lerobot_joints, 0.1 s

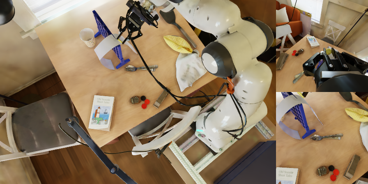R joints -11 24 5 -103 56 99 38, 599 143 308, -11 86 -49, 94 25 22, 30. Camera 161 366 1236, 19 -13 -97, -60 -80 -1
{"j1.pos": -11.2, "j2.pos": 23.5, "j3.pos": 4.7, "j4.pos": -102.9, "j5.pos": 56.0, "j6.pos": 98.7, "j7.pos": 38.2, "grip.pos": 34}

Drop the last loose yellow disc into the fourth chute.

{"j1.pos": -13.3, "j2.pos": 33.4, "j3.pos": 5.3, "j4.pos": -89.9, "j5.pos": 61.6, "j6.pos": 92.6, "j7.pos": 46.3, "grip.pos": 0}
